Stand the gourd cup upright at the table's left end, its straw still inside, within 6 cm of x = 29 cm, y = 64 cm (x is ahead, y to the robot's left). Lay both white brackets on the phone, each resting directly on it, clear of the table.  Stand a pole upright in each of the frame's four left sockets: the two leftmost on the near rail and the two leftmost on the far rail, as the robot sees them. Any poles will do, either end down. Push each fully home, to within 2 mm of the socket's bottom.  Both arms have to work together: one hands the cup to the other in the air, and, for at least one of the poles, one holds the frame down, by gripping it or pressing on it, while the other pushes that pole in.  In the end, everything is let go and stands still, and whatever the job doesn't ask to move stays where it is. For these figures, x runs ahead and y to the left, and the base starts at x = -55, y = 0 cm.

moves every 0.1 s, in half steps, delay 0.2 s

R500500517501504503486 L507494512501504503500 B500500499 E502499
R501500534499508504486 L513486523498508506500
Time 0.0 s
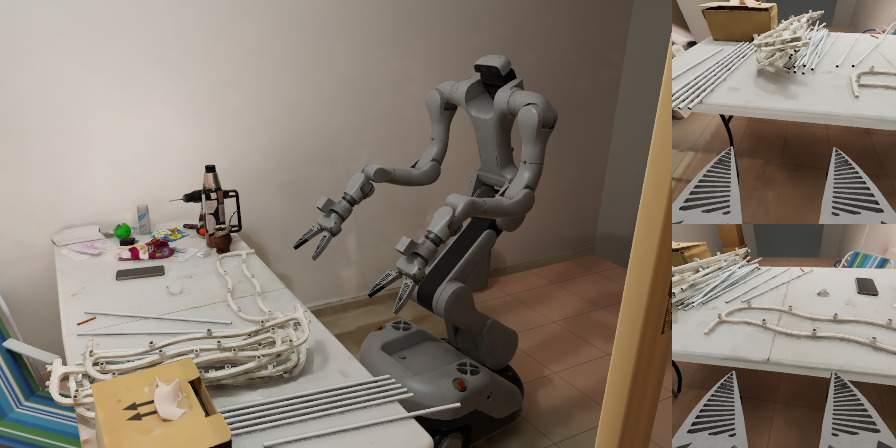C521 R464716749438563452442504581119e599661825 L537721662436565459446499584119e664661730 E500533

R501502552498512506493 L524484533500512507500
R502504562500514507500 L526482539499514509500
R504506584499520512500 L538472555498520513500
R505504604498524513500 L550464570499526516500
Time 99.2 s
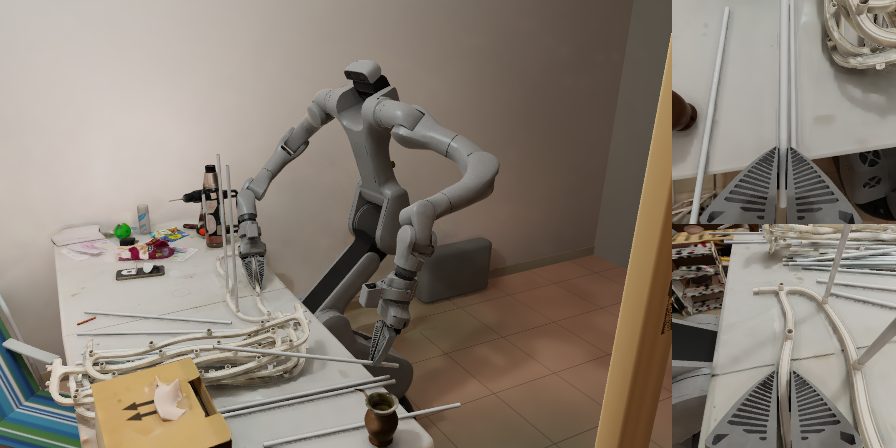C521 R429737717521571433404502472015e466640838 L525718587461591487470501595009e607605647 E500533

L465472566491502538491
L456468562490502539491
L452464557489502538491
L449464560490502539491
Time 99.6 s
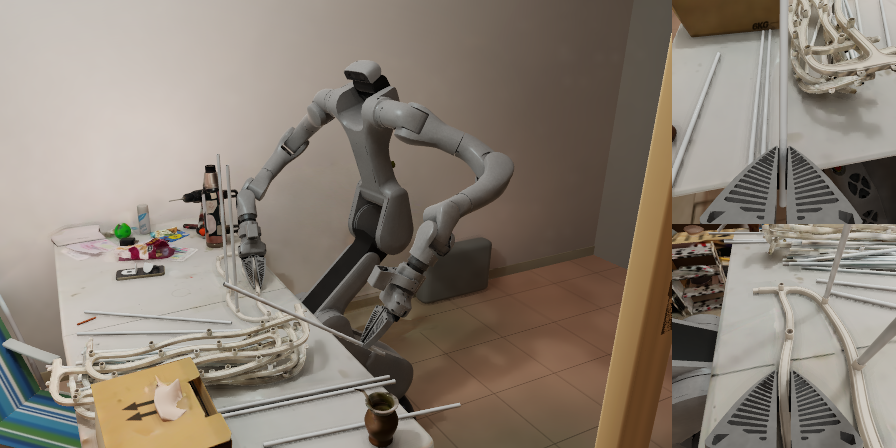C521 R429737717521571433404502472015e466640838 L519713598440578483472500596009e619610664 E500533

L448466562490504539491
L449466564490506539491
L449470567493510539491
L449474567493512539491e486552553
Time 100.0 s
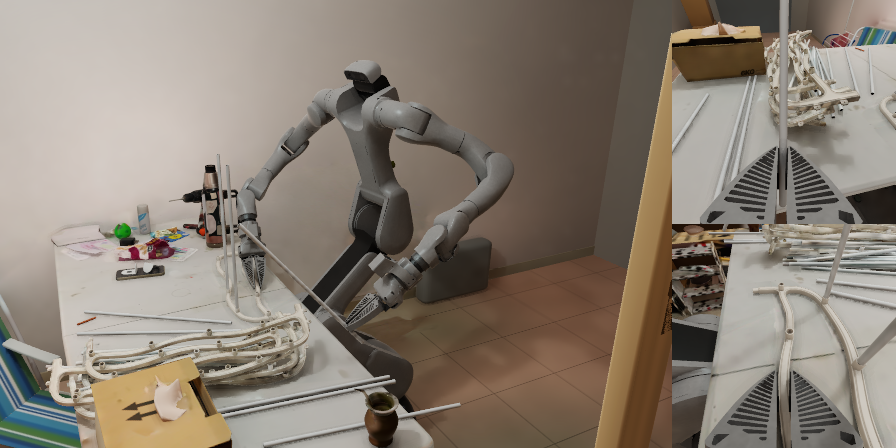C521 R429737717521571433404502472015e466640838 L508708611421557480476500597009e622617679 E500533

L447476568493514539491e476560542
L444476571496516538491
L448482573495518535491
L448488576496522534491
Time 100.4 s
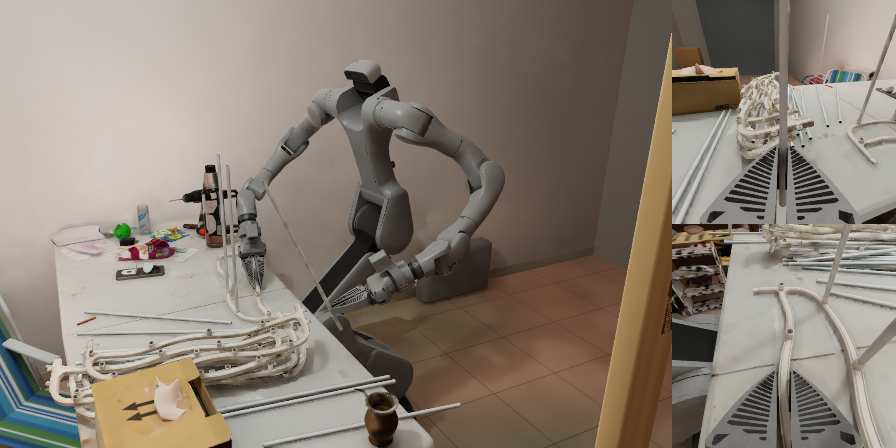C521 R429737717521571433404502472015e466640838 L498705627407534489487498599009e618628687 E500533

L445492581497524532491
L439492582496524531491
L433492585495520528491
L430494585498518525491
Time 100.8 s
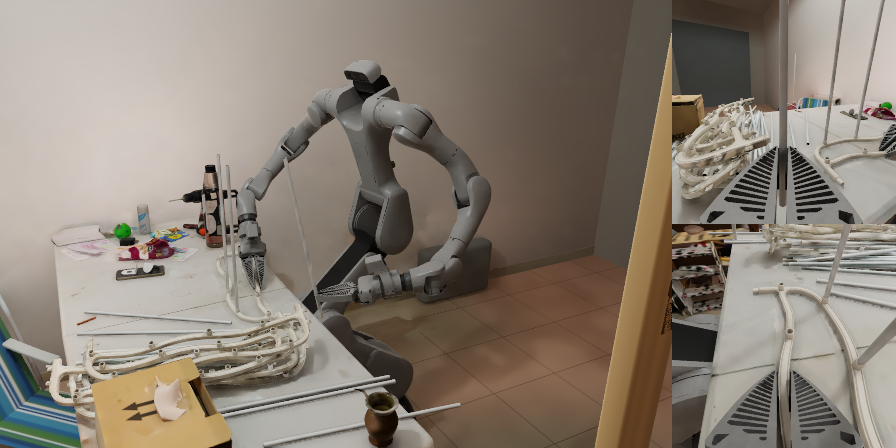C521 R429737717521571433404502472015e467640838 L487705645401512506505498600009e609640687 E500533

L429498587499514516491
L427500586499510512491
L424502586500508507491
L424504584499506504491
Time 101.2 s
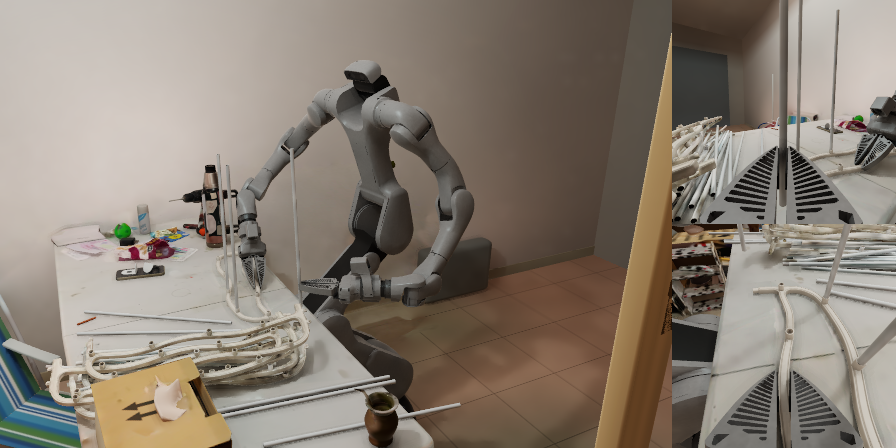C521 R429737717521571433404502472015e467640838 L471707666402500517517500598009e597650689 E500533

L424502584499504502491
L423500585499504502491
L423502585502504501491
L423504585502504501491
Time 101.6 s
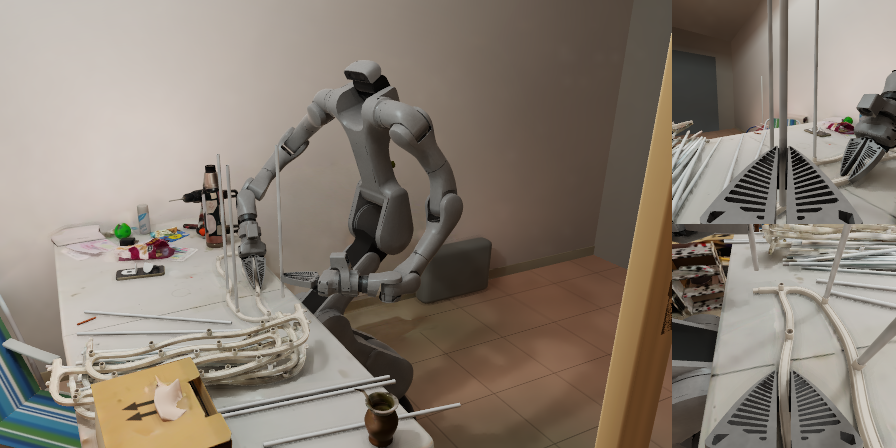C521 R429737717521571433404502472015e467640838 L458708682402499521521501598009e591655693 E500533

L426504580502504501491
L428504577502504501491
L444510561
L458516544502502501491
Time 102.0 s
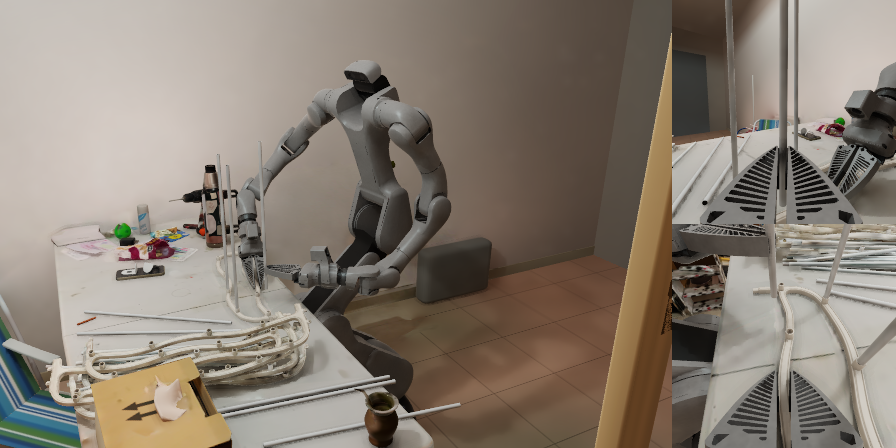C521 R429737717521571433404502472015e467640838 L442710701403499525525501597009e582659699 E500533

L478516521
L489516505
L497510501
hold
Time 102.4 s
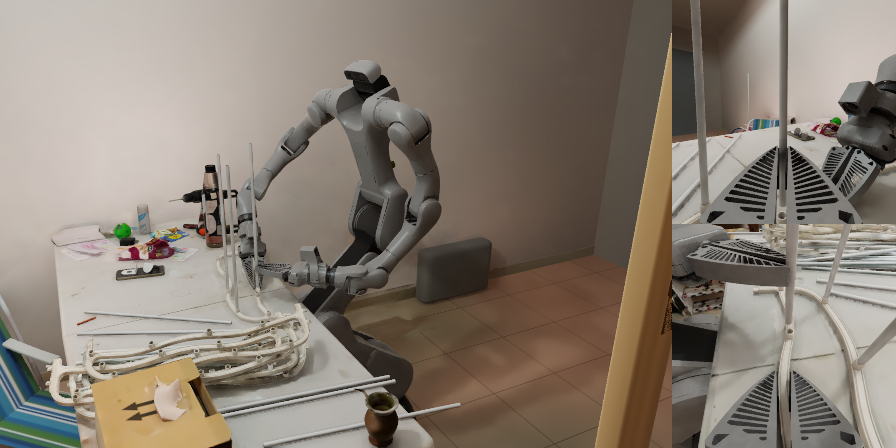C521 R429737717521571433404502472015e467640838 L438714705403498525525500597009e577661699 E500533

hold
hold
L499506502500500500507
L497514501
L497518501
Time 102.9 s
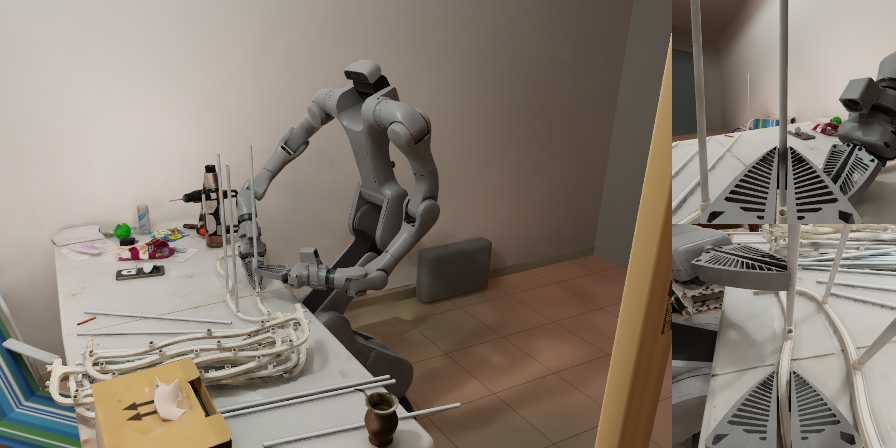C521 R429737717521571433404502472015e467640838 L438714705403498525525500597009e575661698 E500533

L497518501
L497518501
L498518499
L500520500
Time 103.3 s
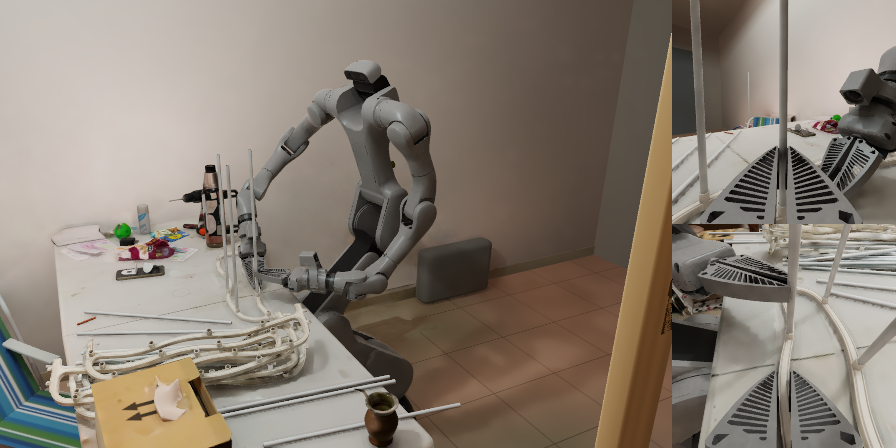C521 R429737717521571433404502472015e467640838 L437718705403498525525500597009e571662696 E500533

L500524500
L497522501
L497518501
L498508499
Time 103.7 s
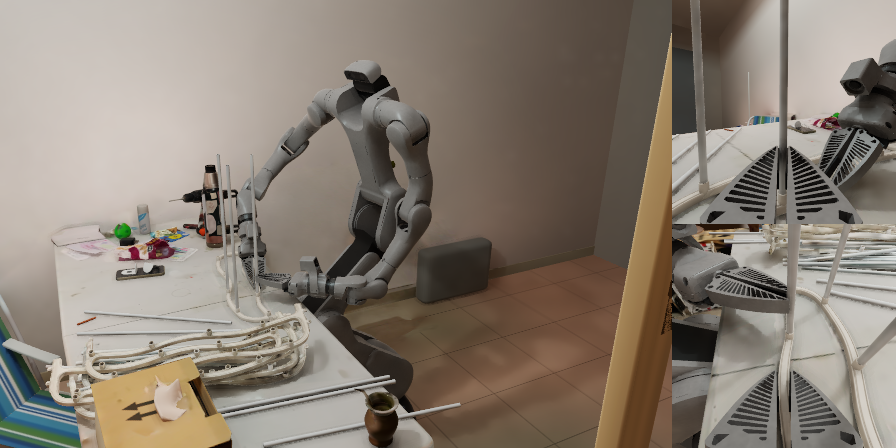C521 R429737717521571433404502472015e467640838 L437723705403498525525501597009e567663693 E500533

L500508500
L501508498
L501508498
L503508499
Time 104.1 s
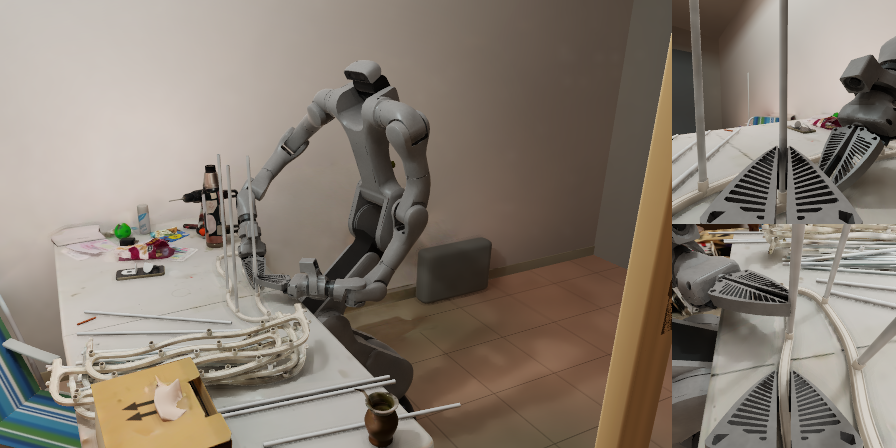C521 R429737717521571433404502472015e467640838 L437723705403497525525501597009e565663692 E500533

L503508499
L503508499
L501506498
L503508499
L503508499
L503506499
L503508499
L503508499
L501506498500500500525
L501506498500500500525
L499500497500500500514
hold
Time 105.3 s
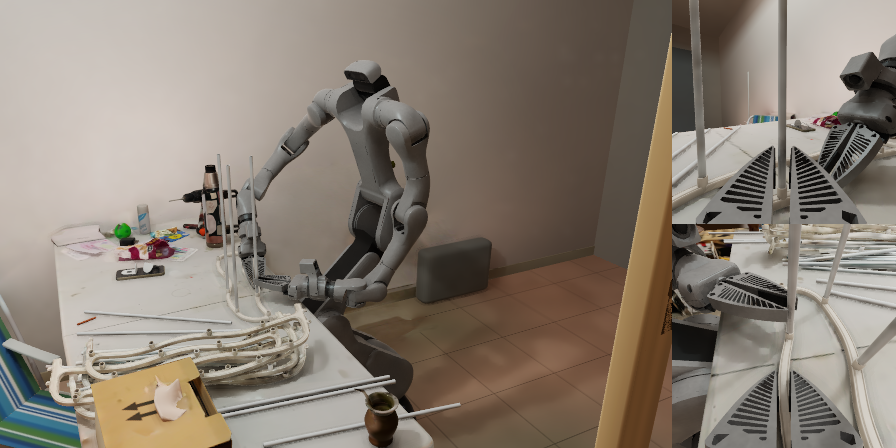C521 R429737717521571433404502472015e467640838 L437724705403498526526501597032e565664692 E500533

hold
hold
hold
L509496497
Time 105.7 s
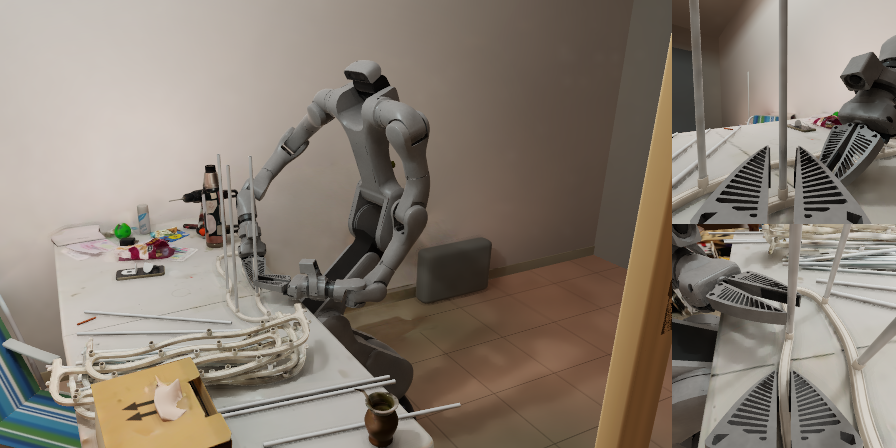C521 R429737717521571433404502472015e467640838 L437724705403498526526500597033e565663692 E500533

L519492494
L542488488
L563484482
L575480457499498497500
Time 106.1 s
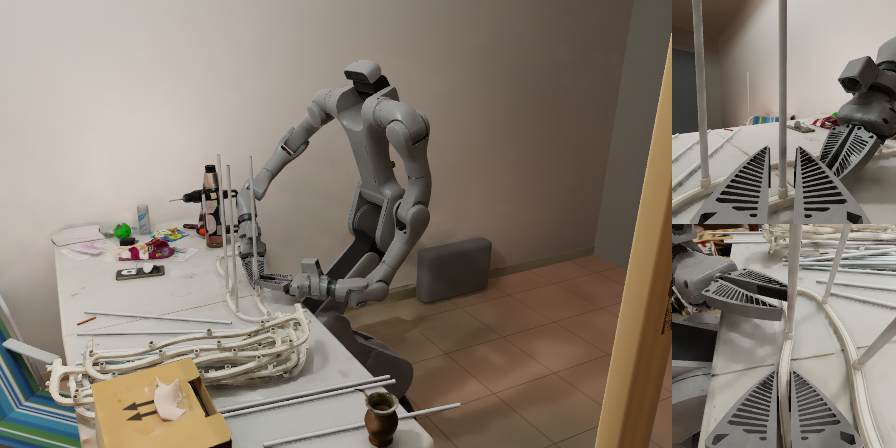C521 R429737717521571433404502472015e467640838 L441722704403497526526501597033e570662693 E500533

L580478436499496497500
L576476421498496499500
L569478416498496499500
L564476413499496497500
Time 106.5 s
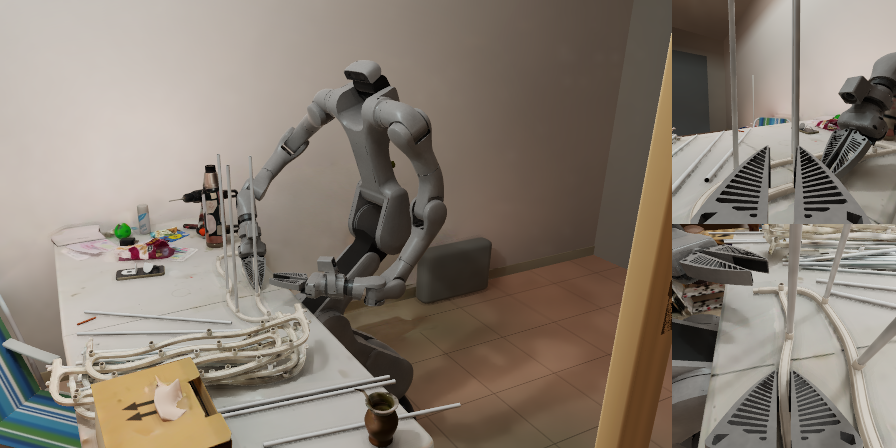C521 R429737717521571433404502472015e467640838 L455716691403497523523501597033e583658692 E500533

L564476413501496498500
L564476413501494498500
L562476412499494497500
L562478412499494494500
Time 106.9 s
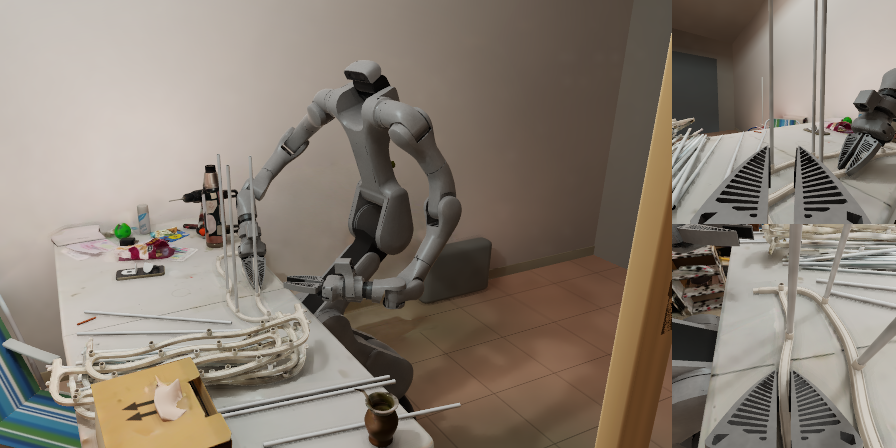C521 R429737717521571433404502472015e467640838 L470710670402498518518501598033e594652687 E500533

L562480412500492493500
L562484412501488488500
L562490412502484482500
L561494411502480475500
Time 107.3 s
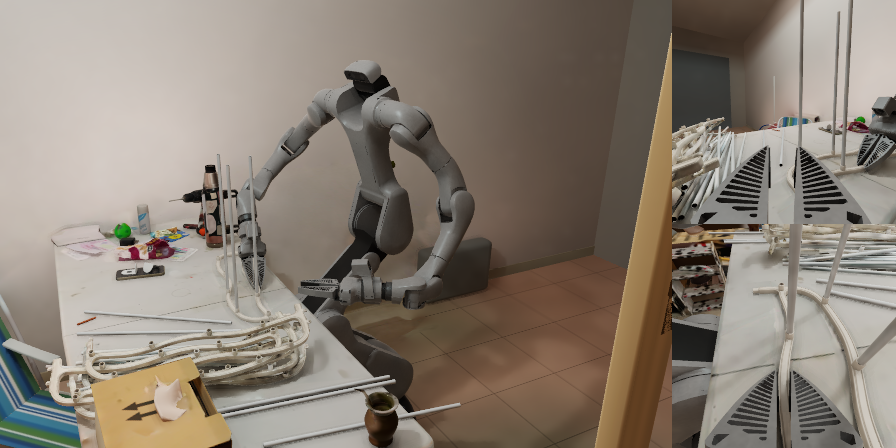C521 R429737717521571433404502472015e467640838 L480706653401502511511501599033e602645684 E500533

L561500414502478472500
L558506421503478471500
L555510426505478467500
L551514433505480465500
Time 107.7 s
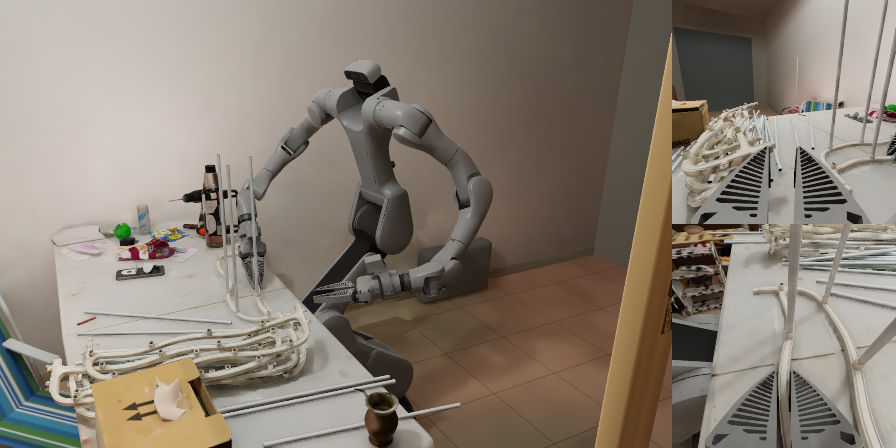C521 R429737717521571433404502472015e467640838 L493703631403523493492499600033e615631683 E500533

L548516436505482465500
L544522438508484464500
L541526441508486464500
L536530444509490462500
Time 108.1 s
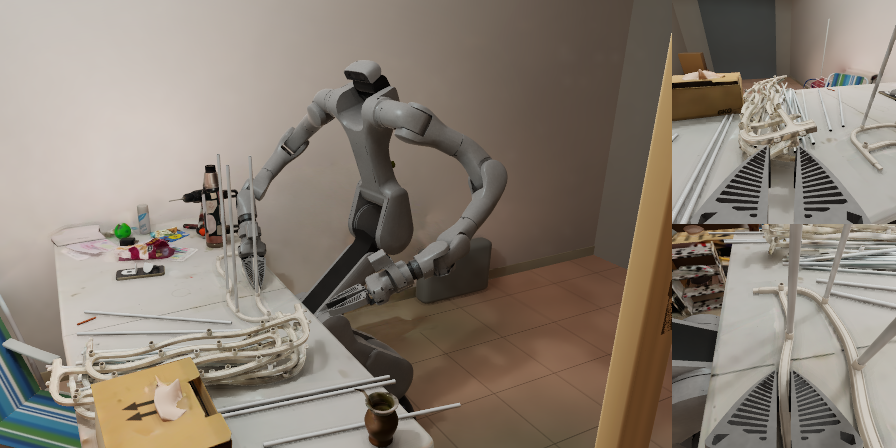C521 R429737717521571433404502472015e467640838 L501705618412543482480499598033e621620681 E500533

L533532448510492461500
L528534451510496461500
L525534452509498462500
L522532450509498462500
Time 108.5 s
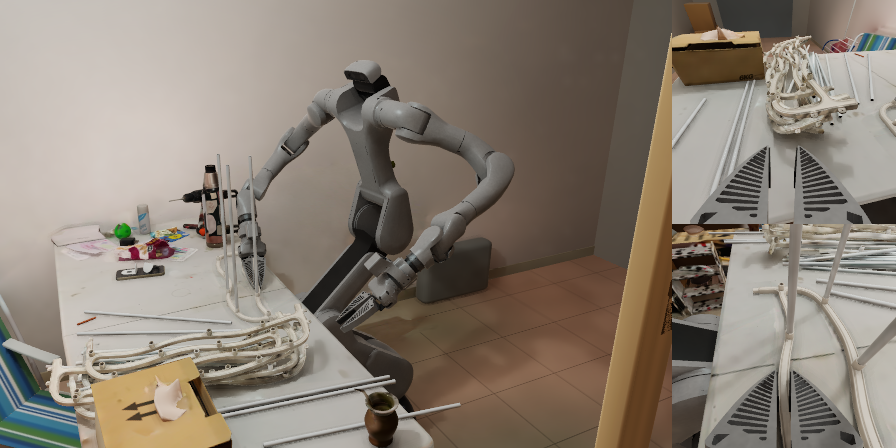C521 R429737717521571433404502472015e466640838 L508710606428567480473499596033e621613670 E500533

L523534448511498462500
L523532445510498461500
L523530445509498462500
L523524445509498462495
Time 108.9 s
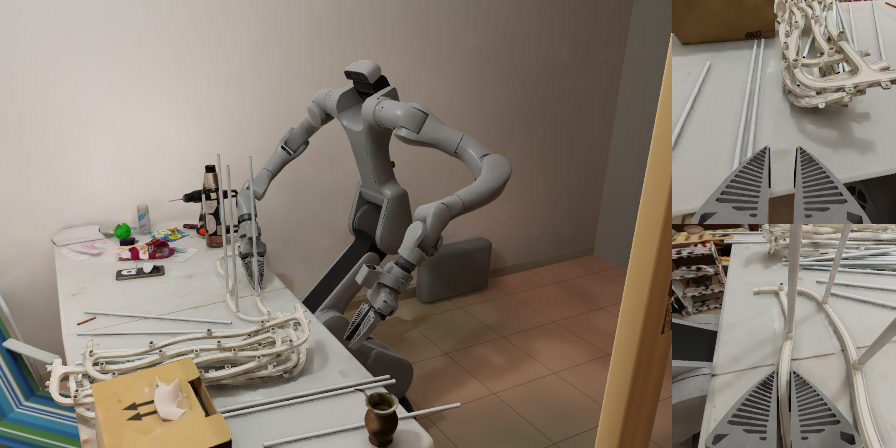C521 R429737717521571433404502472015e466640838 L513718597450585486470499596033e611609653 E500533

L523520441509498462495
L521510441505500467493
L514498440505500472493
L509496451504500476493
